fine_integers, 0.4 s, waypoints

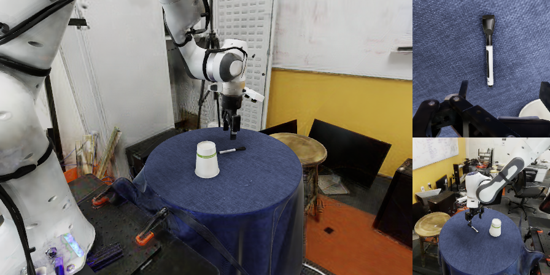R 619 -44 86, -5 3 -100, -63 -78 1, 85. Camera -51 -476 475, 69 57 -45, 62 -78 -3
61902,-4406,8615,-29535,10398,895,8506

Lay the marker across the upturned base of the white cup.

63680,-4433,7541,-30013,9192,-37,4852
